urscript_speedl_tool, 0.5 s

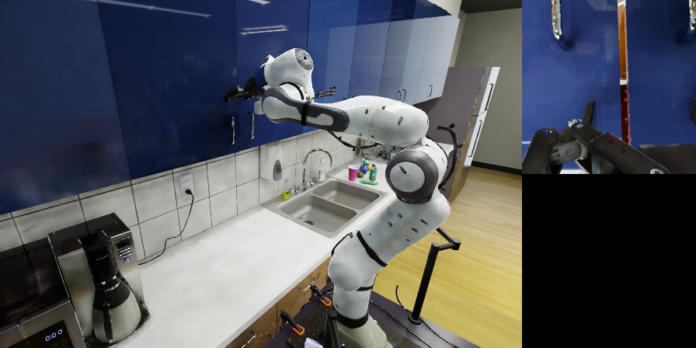R -95 106 1051, -64 38 67, -72 0 -69, 88. Camera 888, 0 37 93, 100 0 0

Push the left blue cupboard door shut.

speedl(in_tool([-0.001, 0.008, 0.021, 0.01, 0.01, -0.01]), a=5)
rq_move(0)
